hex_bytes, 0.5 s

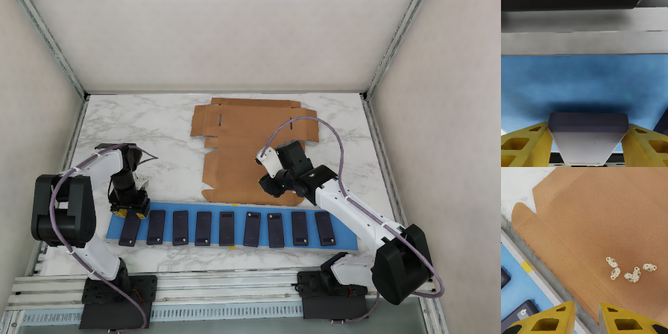R 77 831 437, -42 80 42, 70 0 71, 16. L -330 932 356, -2 95 -31, 100 0 -7, 45. Camera 977, 3 87 50, 100 -4 0

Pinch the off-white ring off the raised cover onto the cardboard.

800800800800800800D8199FADE602744886522FFF
